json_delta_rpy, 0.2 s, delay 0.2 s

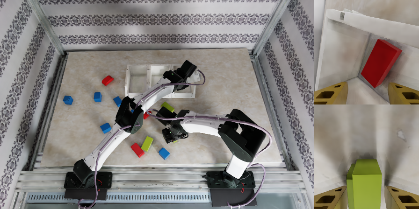R 201 -66 13, 15 6 -99, 43 -90 1, 36. L 510 -120 64, 67 -16 -72, -73 -27 -62, 41. Camera -163 -1 960, 49 1 -87, 0 -100 -1

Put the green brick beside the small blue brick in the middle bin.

{"right": {"position": {"x": 1.1, "y": -0.1, "z": 3.2}, "rotation": {"roll": 0.7, "pitch": -0.2, "yaw": 0.2}, "grip": 0.00}, "left": {"position": {"x": 0.0, "y": 29.9, "z": 37.3}, "rotation": {"roll": -2.8, "pitch": -0.3, "yaw": 0.7}, "grip": 0.43}}
